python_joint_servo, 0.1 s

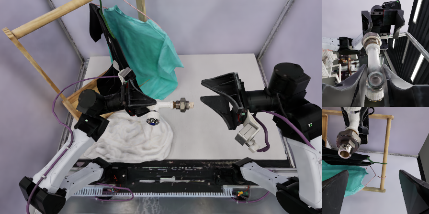R joints 23 59 98 -55 -67 -106, 128 -93 525, -2 99 -11, -3 11 99, 80. L joints -29 52 51 21 52 -108, 138 54 460, 12 -97 21, 1 21 98, 23. Camera -164 7 970, 49 4 -87, 1 -100 -4
right.servo_j([0.401, 1.029, 1.716, -0.958, -1.164, -1.849])
right.gripper.move(0.080)
left.servo_j([-0.507, 0.905, 0.888, 0.373, 0.912, -1.881])
left.gripper.move(0.023)

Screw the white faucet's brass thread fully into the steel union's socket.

right.servo_j([0.407, 1.043, 1.680, -1.057, -1.187, -1.890])
left.servo_j([-0.507, 0.896, 0.887, 0.373, 0.855, -1.913])
left.gripper.move(0.010)
